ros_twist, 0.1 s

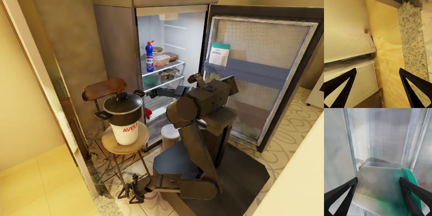R 766 -140 439, 96 8 -26, 25 3 97, 99. L 40 558 298, 32 80 -50, -19 -47 -86, 99. Camera -443 701 1224, 63 -53 -56, -64 -77 0

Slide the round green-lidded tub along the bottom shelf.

right_twist: {linear: {x: 0.003, y: -0.004, z: 0.001}, angular: {x: 0.00, y: 0.00, z: 0.00}}
right_gripper: {position: 0.100}
left_twist: {linear: {x: 0.000, y: 0.000, z: 0.000}, angular: {x: 0.00, y: 0.00, z: 0.00}}
left_gripper: {position: 0.100}
